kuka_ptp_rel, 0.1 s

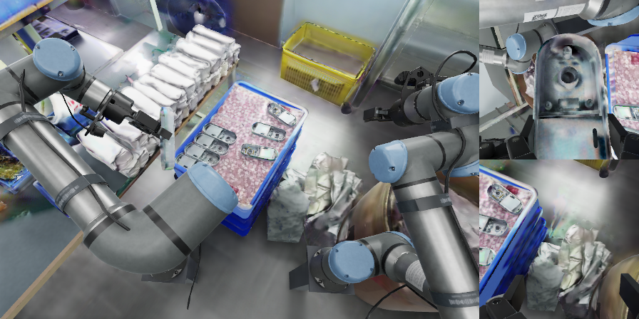R joints -73 -55 -112 -76 82 15, 377 -369 424, 48 0 -88, -2 -100 -1, 87. L joints -40 -74 -92 -154 69 -89, 265 261 439, -17 -77 -61, 44 49 -75, 66. Camera -136 39 1046, 49 2 -87, 6 -100 1

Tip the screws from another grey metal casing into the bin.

L: PTP_REL {A1 -4.19, A2 -2.22, A3 -0.54, A4 3.67, A5 1.72, A6 -4.17}
L: GRIP(36.1)
